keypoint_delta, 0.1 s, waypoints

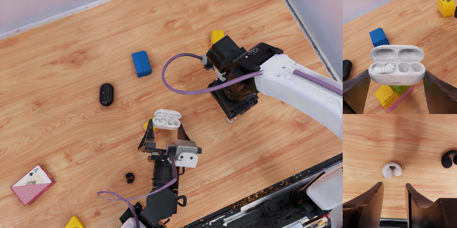R 169 714 198, -1 100 3, 85 0 53, 31. L -12 647 146, 7 -1 100, 96 26 -7, 68. Camera 755, 0 96 26, 100 0 0

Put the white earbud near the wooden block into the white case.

R497516497492499492509499507 L500500500487496501513503499
